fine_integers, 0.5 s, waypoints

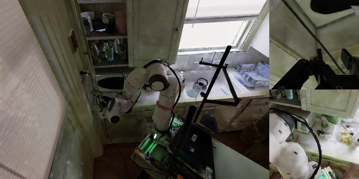R 509 172 206, 84 -35 -41, -53 -64 -55, 41. Camera -270 655 1197, 48 -55 -69, -76 -65 0
50949,17222,20586,-21911,12580,-16240,4126

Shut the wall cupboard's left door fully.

55130,26139,33586,-15288,16423,-14916,0
